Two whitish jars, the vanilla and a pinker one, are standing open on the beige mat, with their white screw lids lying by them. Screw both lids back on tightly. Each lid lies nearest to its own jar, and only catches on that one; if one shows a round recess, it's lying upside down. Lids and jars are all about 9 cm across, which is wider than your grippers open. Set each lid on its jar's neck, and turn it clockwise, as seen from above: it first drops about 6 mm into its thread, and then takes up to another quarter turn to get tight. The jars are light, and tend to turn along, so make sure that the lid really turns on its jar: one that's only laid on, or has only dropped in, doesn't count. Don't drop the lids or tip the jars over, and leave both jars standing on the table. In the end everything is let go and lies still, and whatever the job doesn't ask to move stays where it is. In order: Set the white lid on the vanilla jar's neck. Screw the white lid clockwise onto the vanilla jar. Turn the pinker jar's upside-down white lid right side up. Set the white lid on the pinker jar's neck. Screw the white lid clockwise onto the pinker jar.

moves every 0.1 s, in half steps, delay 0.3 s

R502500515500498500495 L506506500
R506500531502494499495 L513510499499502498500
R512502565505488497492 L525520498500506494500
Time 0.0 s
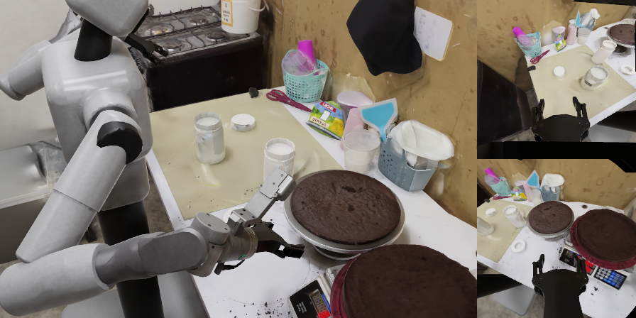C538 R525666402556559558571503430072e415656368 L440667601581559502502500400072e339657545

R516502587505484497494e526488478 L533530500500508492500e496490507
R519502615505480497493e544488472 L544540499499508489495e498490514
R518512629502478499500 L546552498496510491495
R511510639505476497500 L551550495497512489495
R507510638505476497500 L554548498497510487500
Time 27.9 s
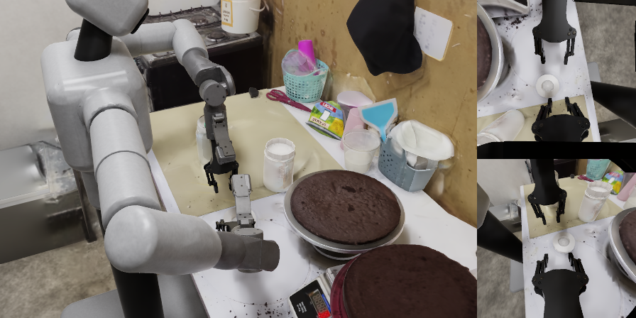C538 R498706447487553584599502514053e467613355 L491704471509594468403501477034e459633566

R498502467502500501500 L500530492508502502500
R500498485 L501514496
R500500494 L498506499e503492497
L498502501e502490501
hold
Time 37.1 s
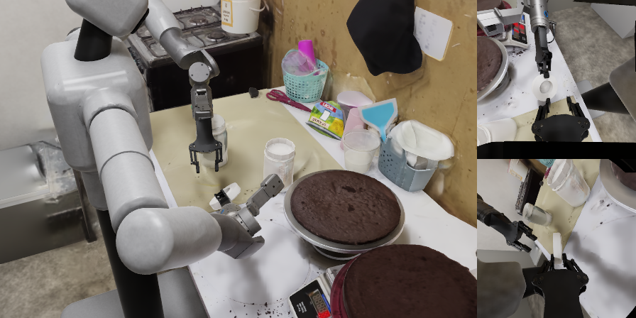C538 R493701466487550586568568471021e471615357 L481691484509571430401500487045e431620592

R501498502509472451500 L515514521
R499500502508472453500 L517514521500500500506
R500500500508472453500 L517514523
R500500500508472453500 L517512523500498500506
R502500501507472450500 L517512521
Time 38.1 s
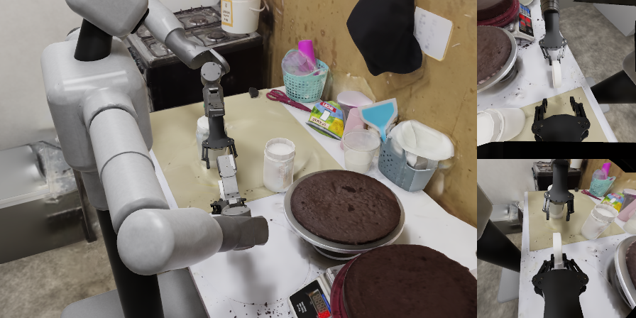C538 R493701466488550586595483524021e471616357 L489697494510570430401501487059e429621593

R500510500508472453500
R500510500508472453500
R499510502506472452500
R499510502506472452500
R499508502509472451500
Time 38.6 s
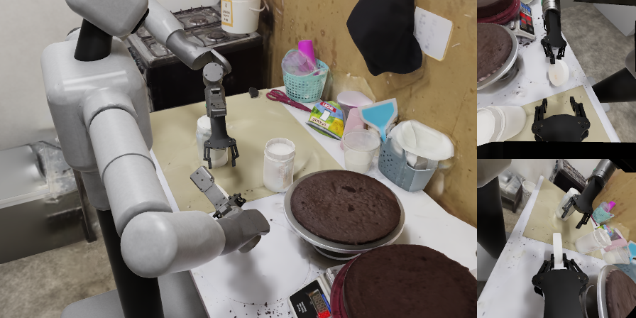C538 R493703466488550586568441544021e472618357 L489697495510570429401501487059e429622594

R499510502508472453500
R499512502508472453500
R500516500508474454500
R498520499506476460500
R498532499503484474500
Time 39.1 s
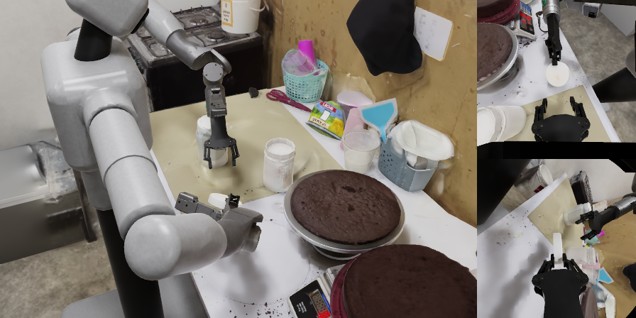C538 R493706467488550586520416551021e473620358 L489698495510570430401501487059e429622594

R499544502502492484500
R498542501502496494500
R498538499
R500524500e494526500
R498514499e490520497
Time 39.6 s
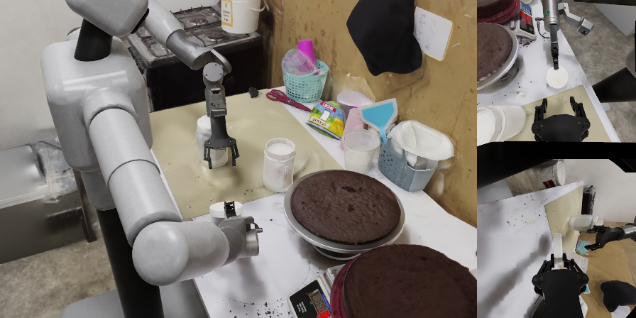C538 R493714467488550586493413549021e475624358 L489698495510570430401501487059e429622594

R492510498499500502540
R495506497499500502540
R500502500500500500540
R500502500500500500521
R500500500500500500509
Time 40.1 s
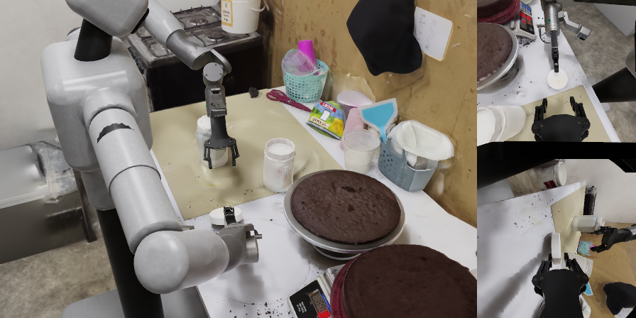C538 R493717467488550586494413549050e475629359 L489698495510570430401501487059e429622594

hold
hold
hold
hold
hold
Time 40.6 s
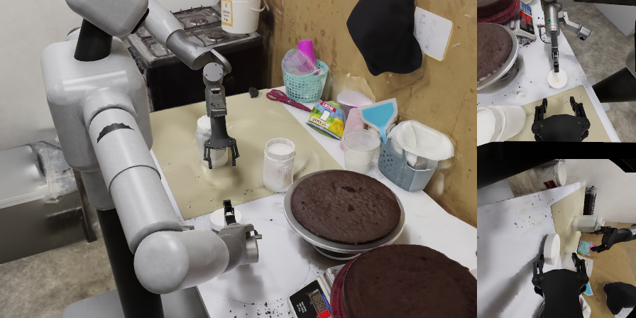C538 R493717467488550586494413549071e475628359 L489698495510570430401501487059e429622594

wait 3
R501502498496500499500
R499504496494500498500
R502502492488500499500
R504506486482500497500
R503502480483500495500
R505502472484500498500
R507500467487502501500
R507498465491502502500 L501502498
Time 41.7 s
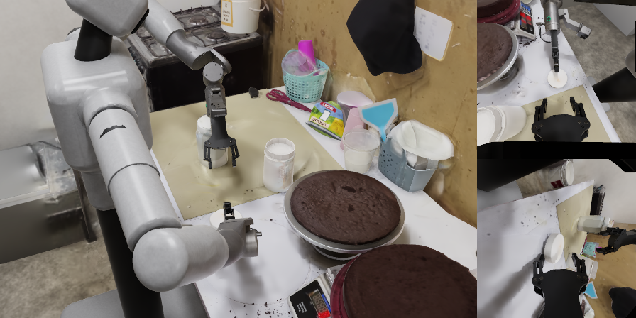C538 R493719464489559580492420559071e474625358 L489698495510570430401501487059e429622594

R506498469491508510493 L500508494500496500500
R507496475491514520493 L497514489500492500500
R508494484488520530491 L491518481499488502500
R510494492484526537495 L490524477499484502500
R508492500484528539500 L488526474499484502500
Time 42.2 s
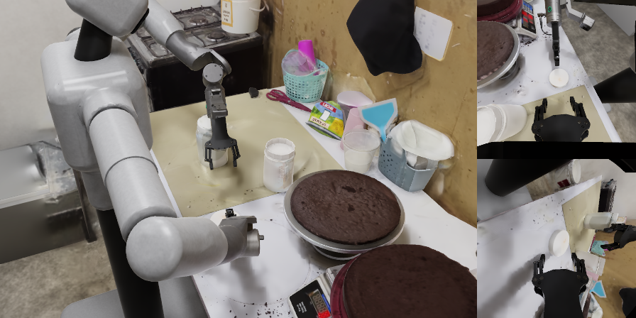C538 R494719456488565575503425566066e474620358 L490699494513571430401502483059e429623593

R507490506483528541500 L485528471499484502500
R507490506482530543500 L487528472499484502500
R511490507483530541500 L485526471498484501500
R509492504483530541500 L487526472498484499500e497542495
R509492506482530543500 L484526473499484502500e498544493
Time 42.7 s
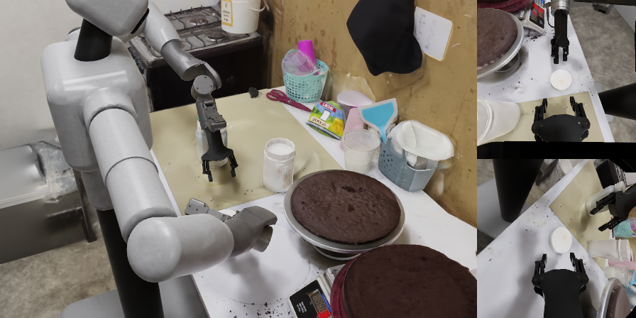C538 R496717456481571568548446569061e474622358 L489706489524571434406501467059e429629593

R509496506483528541500 L485528471498484501500
R511498507485528540500 L487530470498484501500
R507508506486526536500 L487532470498486501500
R507514506488520530500 L487532472498490501500
R505516505493512519500e500538508 L487526478498494501500
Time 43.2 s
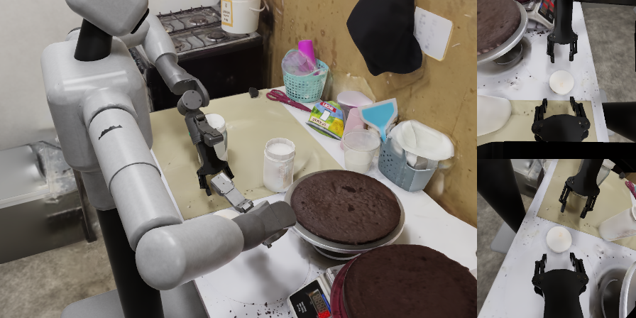C538 R498716457471571563581483556061e476628359 L488713484535571439413502452059e429638591

R505516503497508512500e498532506 L490522485499496502500
R496512501498504508500 L496512491
R496504501 L497504495
hold
hold
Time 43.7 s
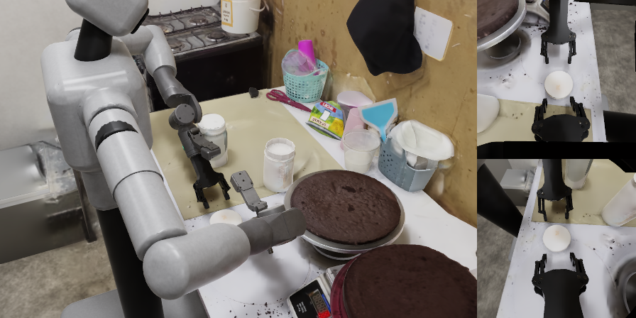C538 R500719457467570563588500547061e477634361 L486719480538571440415501447059e431644588

hold
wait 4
R499510504 L498506499
R496520507 L498514501
R494530509 L497526503
R494536509 L498536501
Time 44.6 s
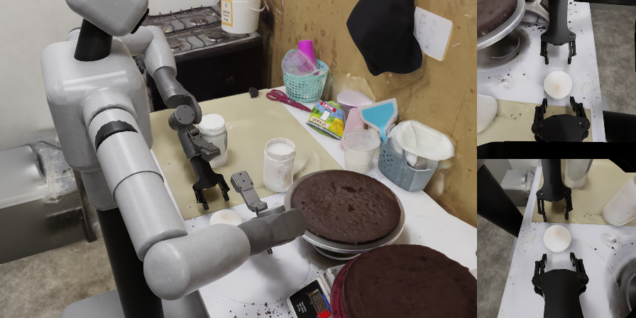C538 R499720458466571562588500548061e477636362 L486719479538570440416501447059e431645588

R494530507 L498532499
R497520503 L499522498
R494510507 L504510491
R490504514 L508502486
R487498519504500501500 L510494484498500499500
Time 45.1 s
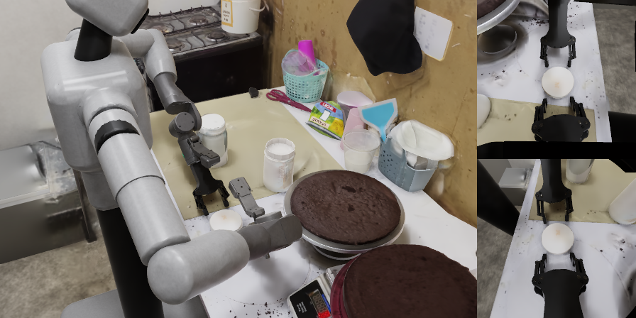C538 R498727460466571562588500547061e478640363 L486726480538571440416501446059e432647587

R485494519 L510490484497500497500e500514494
R488494513 L507490487e497512497
R489494512 L507490489
R489494512505498503500 L506490491
R489494512505498503500 L506490491
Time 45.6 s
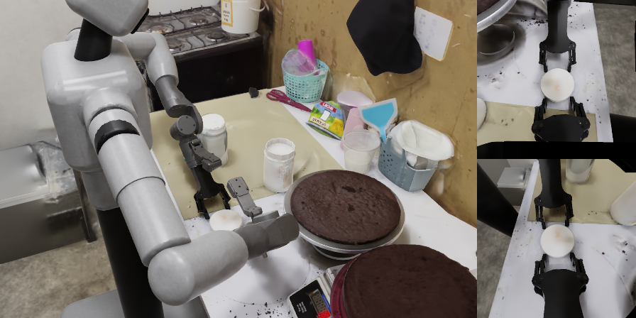C538 R497727462467571562588500547061e478641363 L487726478538571440416500446060e433649585

R489494512 L506490491
R489494512 L506490491
R489494512 L506490491
R489494512 L506490491
R489488512 L506484491
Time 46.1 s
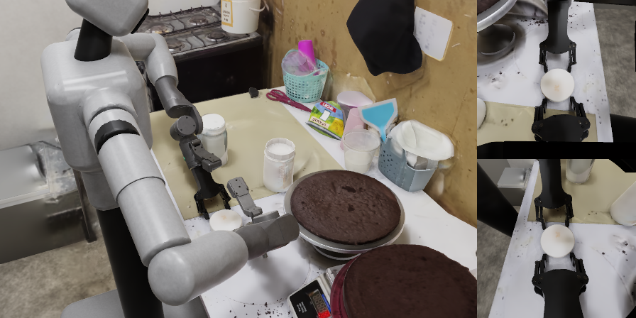C538 R497727462467571563588500547061e478640363 L487726477538571440416500446060e432649586

R488482513 L507478489
R489464512 L506460491
R491448512 L508444492
R491426512504502501500 L510422492497504495500
R489410510 L510406494497506495500
R491402512504502501500 L511396497497506495500e490476514
R494402515504502501500 L513394499497506495500e488480513
R501416527 L520406511497506495500
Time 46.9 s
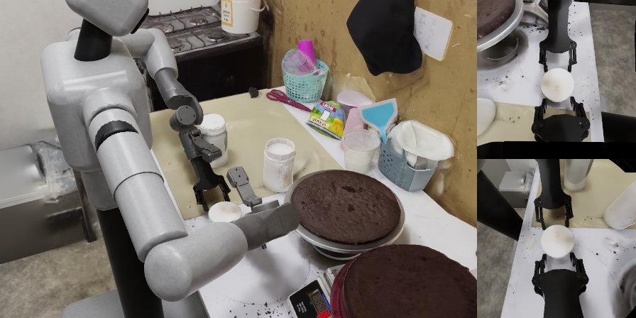C538 R497714462468570563589501545061e477634361 L486714478537571440415500448061e432645588

R506428539504500499500 L525420523497506495500
R514444557504502499500 L531438541497504495500
R519456569 L535452555
R525462579e534590542 L541462563
R528464582506500500500e538588551 L543464565499502496500e465482516
